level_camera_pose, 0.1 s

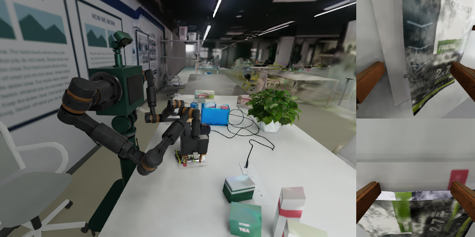R 82 542 808, -2 100 8, -98 0 -21, 72. L 54 532 931, 11 86 -49, 18 -51 -84, 72. Camera 567, 0 34 94, 100 0 0
R520635452498600508402500479072 L513633483511586451518449416072

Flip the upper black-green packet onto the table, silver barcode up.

R520635453498600509402499480072 L513633483511586451517449415072
